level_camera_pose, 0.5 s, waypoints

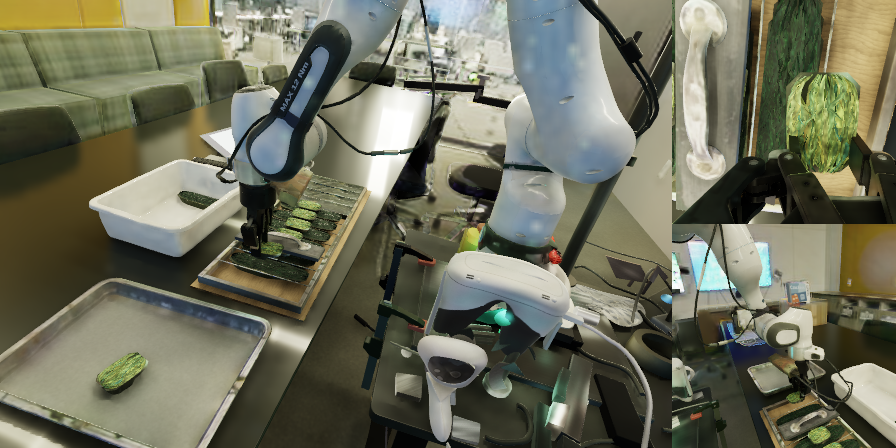R -114 490 709, 4 100 0, -17 1 -99, 38. Camera 586, 6 50 86, 99 -12 0
R471623427504600500483501401038

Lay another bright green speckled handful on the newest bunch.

R471621433500600500473500404000
